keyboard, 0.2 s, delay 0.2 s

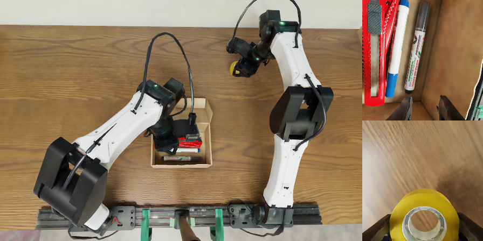R 239 713 460, -29 95 15, 48 1 88, 54. L -8 685 145, 24 91 -34, 17 -38 -91, 26. Camera 788, 3 94 33, 100 -3 0

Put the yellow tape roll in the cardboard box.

R> a4 r20 s8 k1 q1 x41 L> a13 r10 w9 k2 q5 l1
